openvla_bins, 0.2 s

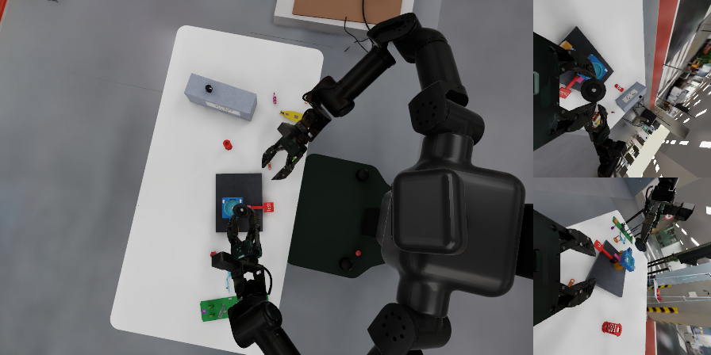R 6 -15 1126, -62 68 40, -56 -74 38, 56. L -82 112 1025, -15 -81 57, 76 -46 -46, 59. Camera 1193, 1 -11 -99

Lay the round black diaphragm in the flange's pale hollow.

128 128 128 128 128 128 150 124 127 132 109 117 144 49
